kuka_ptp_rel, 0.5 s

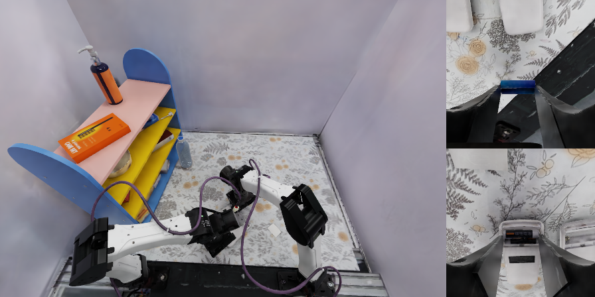R joints 41 116 85 -60 9 97, 278 -49 31, 9 -14 -99, -82 -57 0, 43. L joints -68 86 62 -50 -3 -16, 105 39 86, 15 -23 -96, -78 -62 3, 43. Camera -75 8 859, 64 1 -77, 4 -100 1

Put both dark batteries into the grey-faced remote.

R: PTP_REL {A1 0.06, A2 -3.98, A3 -0.19, A4 0.16, A5 0.19, A6 -0.01}
R: GRIP(36.0)
L: PTP_REL {A1 -0.01, A2 -0.06, A3 -0.04, A4 -0.05, A5 0.00, A6 -0.01}
L: GRIP(35.8)
